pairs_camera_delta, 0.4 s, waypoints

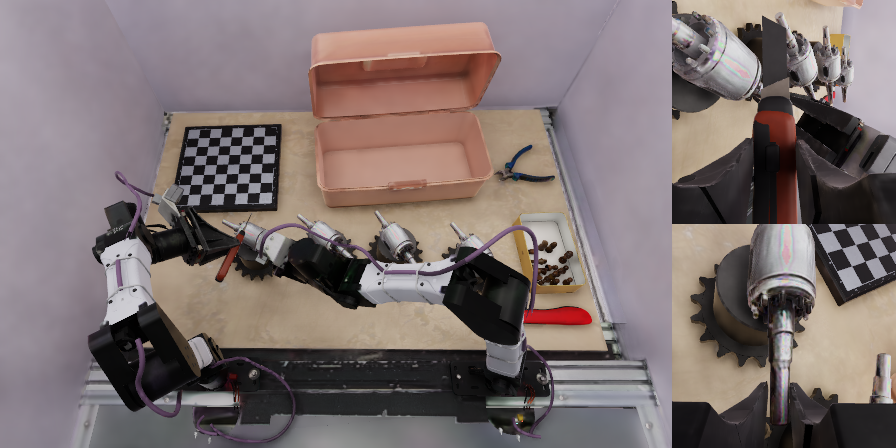R -106 70 964, -65 -26 72, 44 -90 7, 16. L -222 41 897, 75 -25 61, 46 -45 -76, 31. Camera 977, -3 -47 -88

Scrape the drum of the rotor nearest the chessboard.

R: position x=+0 y=+0 z=+0 rotation rx=+0.1 ry=+0.0 rz=+0.0 grip=-16 | L: position x=-11 y=+3 z=+12 rotation rx=-3.7 ry=+2.8 rz=-4.1 grip=-31
